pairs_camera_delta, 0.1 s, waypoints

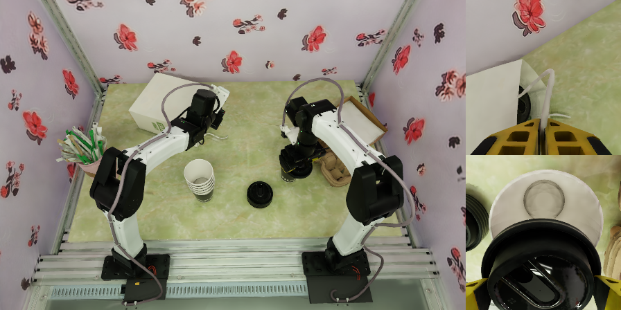R 214 29 939, 2 55 84, 91 -36 21, 75. L -65 -167 1002, 19 -46 86, 86 50 8, 3. Camera 965, 0 -51 -86

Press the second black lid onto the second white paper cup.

R: position x=+6 y=-10 z=-12 rotation rx=+2.2 ry=-0.6 rz=-0.2 grip=-5 | L: position x=+1 y=+0 z=+0 rotation rx=-0.2 ry=-0.1 rz=+0.2 grip=-3
